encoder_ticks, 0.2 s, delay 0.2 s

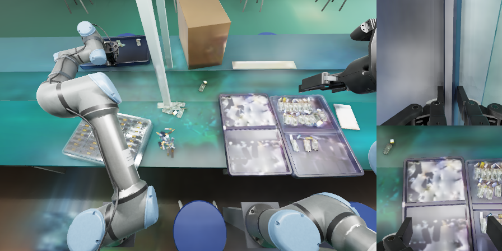R joints -73 -54 -113 -77 83 16, 369 -362 418, 46 0 -89, -1 -100 -1, 88. L joints -68 -155 -41 -56 85 105, 929 516 31, 32 3 -95, -94 -9 -32, 19. Camera 77 -2 766, 45 1 -89, 0 -100 -1
1223,1438,763,1170,2987,2228,88,1276,289,1581,1408,3010,3243,19

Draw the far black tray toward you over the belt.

1223,1438,763,1170,2987,2228,88,1285,346,1474,1462,3007,3251,0
